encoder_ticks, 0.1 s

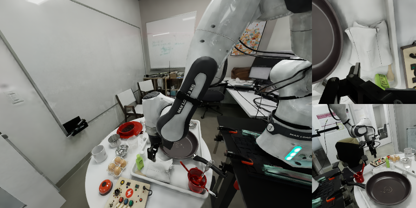R joints 27 36 -11 -121 16 155 16, 546 140 188, -1 0 -100, 21 98 0, 88. Camera 412 473 664, 31 -84 -44, -95 -30 -8
2351,2454,1920,667,2226,3816,2234,88

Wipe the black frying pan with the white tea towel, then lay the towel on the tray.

done
